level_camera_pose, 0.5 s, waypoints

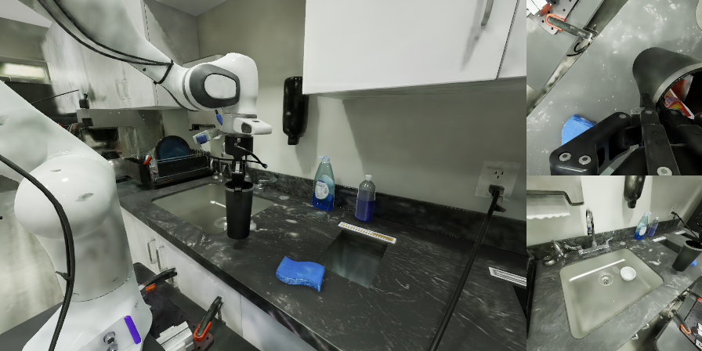R -73 211 556, -6 100 -1, -5 0 100, 6. Camera 400, 0 27 96, 100 1 0
R482553389494600499495500600006

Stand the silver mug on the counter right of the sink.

R489563382499600503490497599000
